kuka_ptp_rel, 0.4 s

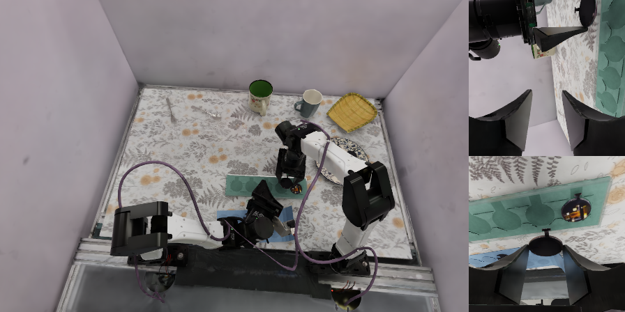R joints 28 108 81 -64 0 39, 268 -136 75, 0 -2 -100, -18 -98 2, 44. L joints -82 93 41 28 -50 69, 203 -40 153, 84 -47 -26, -24 10 -96, 41. Camera -100 44 937, 47 2 -88, 4 -100 0

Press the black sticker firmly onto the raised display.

R: PTP_REL {A1 -1.75, A2 -1.31, A3 3.70, A4 -3.51, A5 0.13, A6 3.95}
R: GRIP(37.7)
L: PTP_REL {A1 2.06, A2 16.15, A3 3.04, A4 26.86, A5 6.52, A6 8.12}
